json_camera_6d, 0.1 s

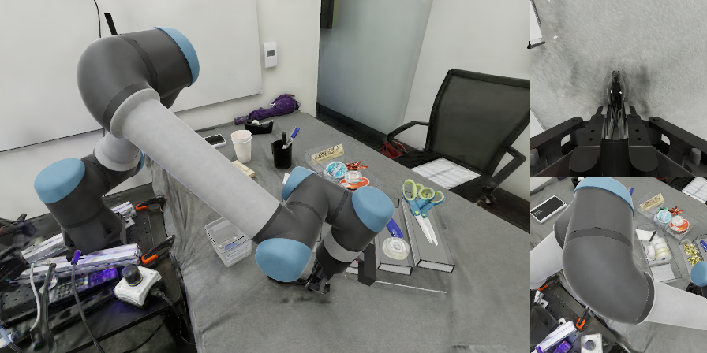R 117 260 649, -26 73 63, -30 56 -77, 14. Camera 616, -7 -82 -57
{"arm": {"position": [0.117, 0.260, 0.649], "rotation": [0.918, 0.391, -0.066, -0.296, 0.564, -0.771], "gripper": 0.014}}

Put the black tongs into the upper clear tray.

{"arm": {"position": [0.114, 0.236, 0.633], "rotation": [0.918, 0.390, -0.078, -0.304, 0.563, -0.768], "gripper": 0.000}}
